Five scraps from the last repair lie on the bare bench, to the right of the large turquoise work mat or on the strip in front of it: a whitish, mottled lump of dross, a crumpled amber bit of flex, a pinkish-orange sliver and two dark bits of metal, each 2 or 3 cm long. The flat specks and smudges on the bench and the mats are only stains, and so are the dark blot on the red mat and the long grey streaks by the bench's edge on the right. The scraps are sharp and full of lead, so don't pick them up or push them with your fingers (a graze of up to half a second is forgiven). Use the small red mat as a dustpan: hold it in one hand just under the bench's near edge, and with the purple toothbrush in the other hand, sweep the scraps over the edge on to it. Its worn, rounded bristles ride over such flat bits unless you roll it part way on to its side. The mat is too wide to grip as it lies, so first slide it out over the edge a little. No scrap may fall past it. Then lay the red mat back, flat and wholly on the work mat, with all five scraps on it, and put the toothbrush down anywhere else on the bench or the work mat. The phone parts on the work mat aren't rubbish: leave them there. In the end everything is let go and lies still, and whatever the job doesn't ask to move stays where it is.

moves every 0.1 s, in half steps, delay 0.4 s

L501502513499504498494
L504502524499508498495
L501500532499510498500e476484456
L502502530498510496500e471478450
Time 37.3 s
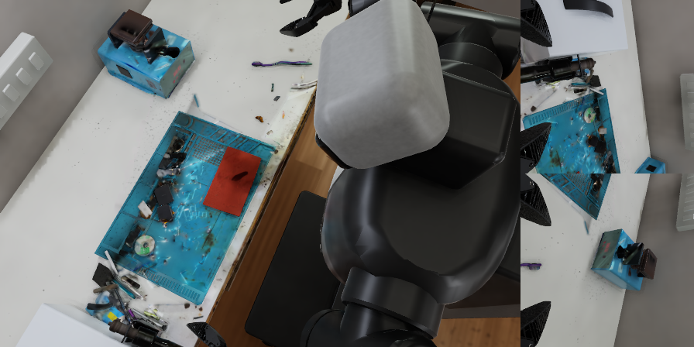C569 R508689429419559501502501600092e586682357 L455689240436559549562501579093e579649198

L505506526498510496495
L503504527498510496495
L505502531498510496500e467492465
L501498532499510498500e466490463
L504504529498510496494
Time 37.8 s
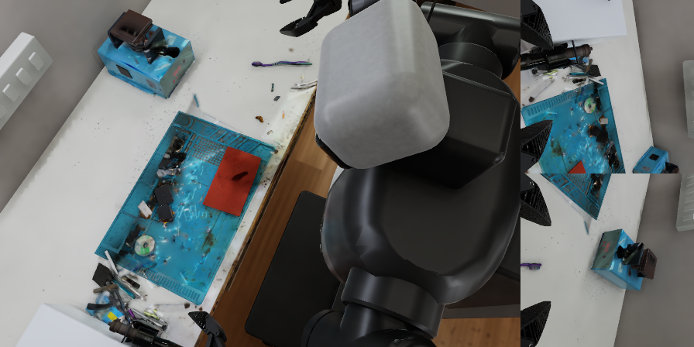C569 R508689429419559501502501600092e586682357 L456690246441561553567500575087e574647192

L504504529498510496495
L503500531499510498500
L501500530499510498500
L501500532499510498494e459500477
L501500530499510498495e456498476
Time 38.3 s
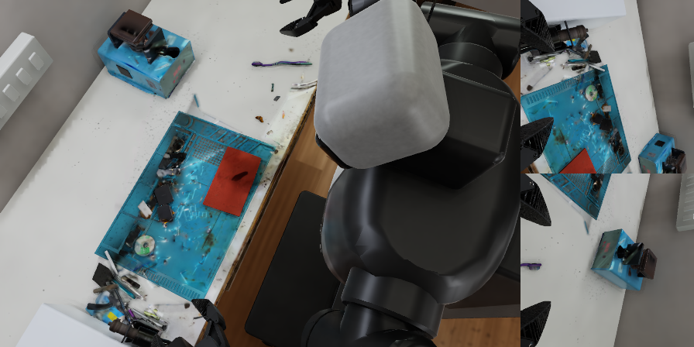C569 R508689429419559501502501600092e586682357 L457691253447563557572498569081e566647185

L504504529498510496500
L502502528499510498500
L501500530501510497494
L502502530500510496495
L501500530499510498500e450502485
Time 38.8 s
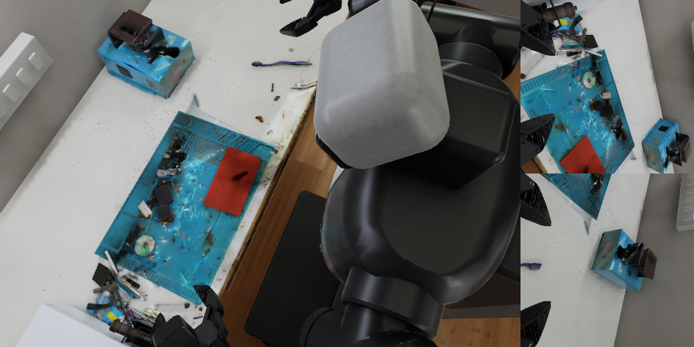C569 R508689429419559501502501600092e586682357 L459692261454565560578497563074e557648181

L500502529499508498500e451496483
L502504528498510496495
L502504528498510496495
L501502530499510498500
L502502530499510498500
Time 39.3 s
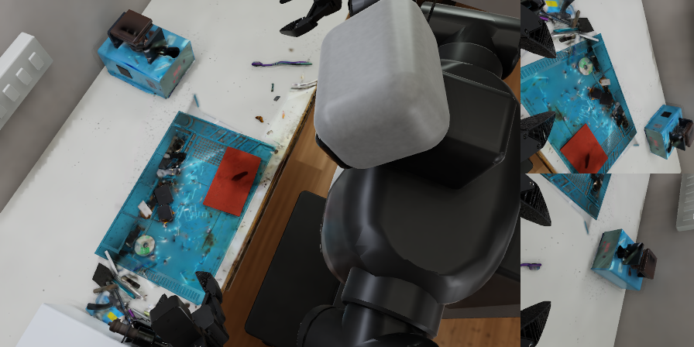C569 R508689429419559501502501600092e586682357 L459693268461567564583494556068e546651178

L502504528499508498495
L502504528499508498495
L503504531498510496500e447492493
L502504530498510496500e446488492
L498506525499510498500
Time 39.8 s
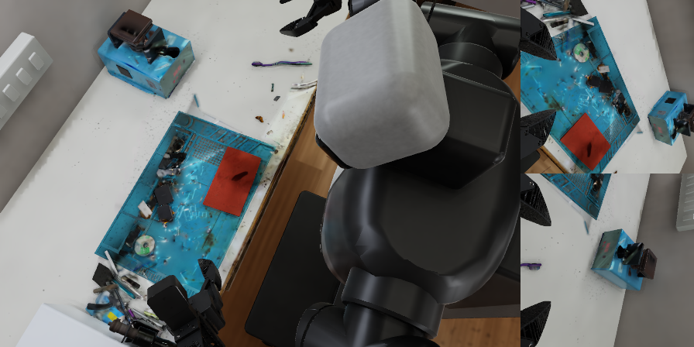C569 R508689429419559501502501600092e586682357 L461694276469569566587492549063e534652177

L502506528499510498500
L504508529498510496500
L502506528498508496500
L502508528499508498492
L502508528499510498492e457488502
